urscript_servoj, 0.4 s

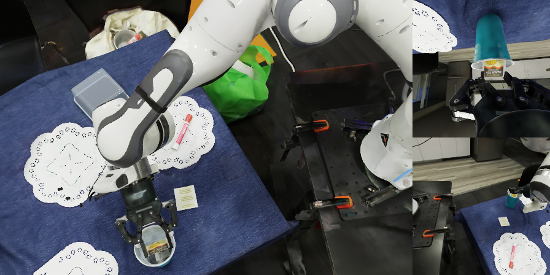R joints -35 60 35 -94 27 121 -129, 599 144 139, -18 83 -53, -98 -19 3, 56. Camera 515 322 1090, -6 -42 -91, -99 15 0
servoj([-0.6022, 1.0452, 0.6119, -1.6481, 0.4712, 2.1102, -2.2572])
rq_move(94)

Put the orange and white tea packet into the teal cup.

servoj([-0.5792, 1.0753, 0.6014, -1.6089, 0.4476, 2.1187, -2.2747])
rq_move(51)
